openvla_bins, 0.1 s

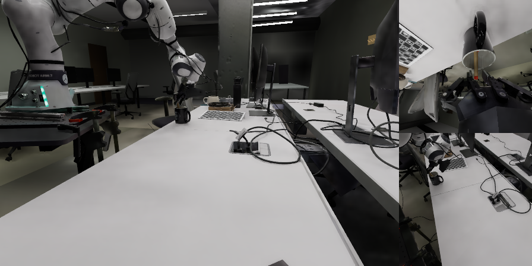R -134 -187 1384, -41 62 67, -77 16 -62, 34. Camera 288, -1 -97 -25

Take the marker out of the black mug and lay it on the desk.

128 128 128 128 128 128 99
